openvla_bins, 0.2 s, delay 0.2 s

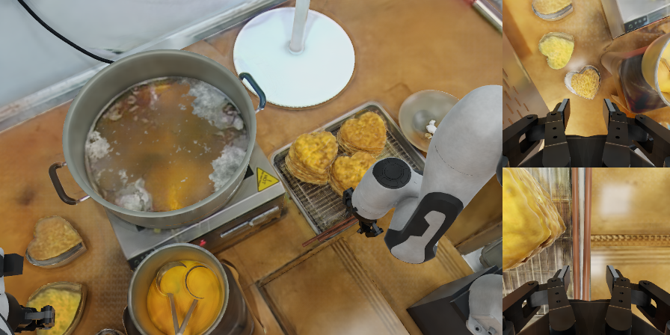R 276 140 1157, 0 40 92, 51 79 -34, 45. L -362 256 717, 0 40 92, 99 -11 5, 40. Camera 1182, 0 -40 -92

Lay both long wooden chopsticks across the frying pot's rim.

128 128 128 128 128 128 133 128 128 128 128 128 128 119
